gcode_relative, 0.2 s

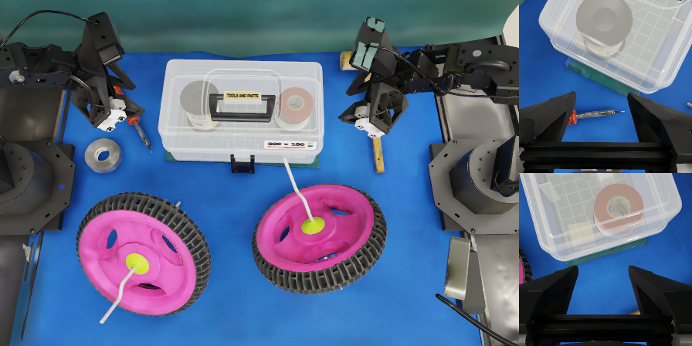R 108 -178 169, 19 55 -81, 94 -33 0, 49. L 123 210 170, 24 -53 -81, -91 -41 0, 50. Camera -266 -23 805, 35 1 -93, 0 -100 -1

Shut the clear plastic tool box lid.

T1 G91 G1 X-0.2 Y-5.6 Z18.2 A0.1 B-0.2 C0.0 S66.0
T2 G91 G1 X0.2 Y4.5 Z19.0 A0.2 B0.1 C-0.2 S65.6
